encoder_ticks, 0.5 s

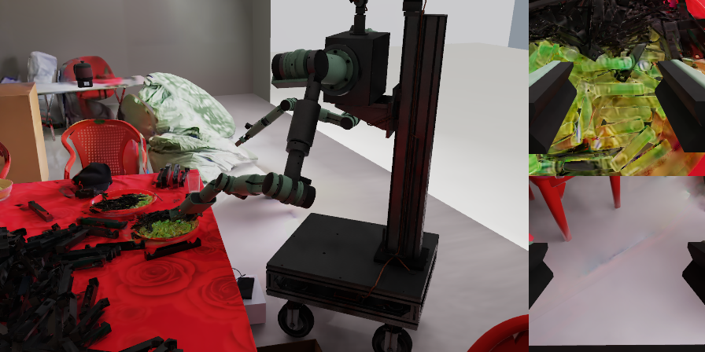R joints 108 -86 -69 -81 13 52 -8, 735 -432 97, 75 0 -66, 1 -100 1, 75. L joints 96 66 -61 -95 4 25 -25, 566 404 57, 69 -32 -65, -55 -82 -18, 50. Torso joints 459. Base. Camera -429 1924 874, 38 -86 -34, -92 -40 0
3274,1071,1260,1126,2201,2635,1960,75,3143,2798,1355,971,2092,2329,1765,50,459,0,0,2048

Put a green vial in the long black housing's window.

3274,1071,1260,1126,2201,2635,1960,75,3133,2812,1357,999,2095,2315,1768,51,459,0,0,2048
